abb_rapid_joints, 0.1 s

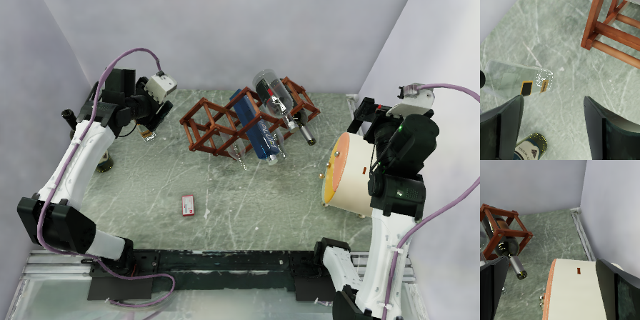R joints -13 49 77 -35 0 0, 262 -365 422, 97 -22 -11, -22 -98 -1, 87. L joints -12 83 85 -42 9 33, 389 218 273, 72 -32 -61, -60 -72 -33, 61. Camera -191 -10 947, 52 -4 -85, 0 -100 4
T_ROB_R: MoveAbsJ [-12.7,49.0,77.3,-35.1,0.1,-0.4], vmax, fine, tool0;
T_ROB_R: g_MoveTo 86.6;
T_ROB_L: MoveAbsJ [-11.9,82.6,85.1,-41.6,9.3,33.0], vmax, fine, tool0;
T_ROB_L: g_MoveTo 60.6;

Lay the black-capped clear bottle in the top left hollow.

T_ROB_L: MoveAbsJ [-4.0,86.3,91.2,-43.4,15.6,24.1], vmax, fine, tool0;
T_ROB_L: g_MoveTo 59.9;
